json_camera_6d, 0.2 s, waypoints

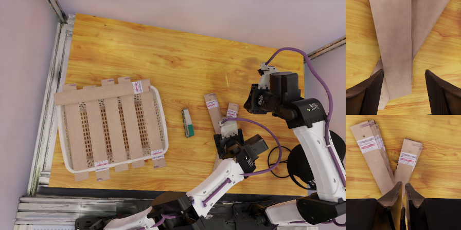R 283 -38 747, -18 -26 95, 98 -1 18, 4. L 234 135 834, 6 -19 98, 96 -26 -11, 57. Camera 827, 19 -13 -97
{"right": {"position": [0.283, -0.038, 0.747], "rotation": [0.040, -0.966, -0.257, 0.983, -0.007, 0.182], "gripper": 0.004}, "left": {"position": [0.234, 0.135, 0.834], "rotation": [-0.276, -0.946, -0.168, 0.960, -0.261, -0.106], "gripper": 0.057}}

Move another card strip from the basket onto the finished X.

{"right": {"position": [0.283, -0.038, 0.747], "rotation": [0.040, -0.966, -0.257, 0.983, -0.007, 0.182], "gripper": 0.004}, "left": {"position": [0.232, 0.132, 0.824], "rotation": [-0.272, -0.947, -0.169, 0.961, -0.258, -0.097], "gripper": 0.057}}
